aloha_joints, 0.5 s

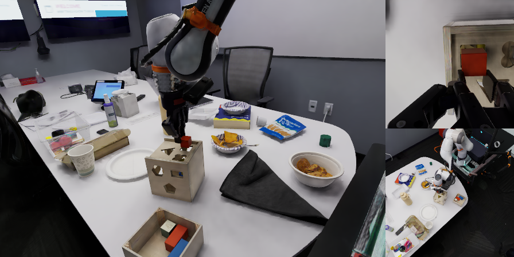R joints 10 27 8 -119 -16 147 7, 566 173 168, 4 -8 -100, -39 91 -9, 29. Camera 68 550 483, 68 -60 -42, -68 -73 -8
[0.181, 0.477, 0.136, -2.076, -0.285, 2.568, 0.114, 0.33]

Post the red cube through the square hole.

[0.182, 0.489, 0.136, -2.072, -0.281, 2.576, 0.117, 0.00]
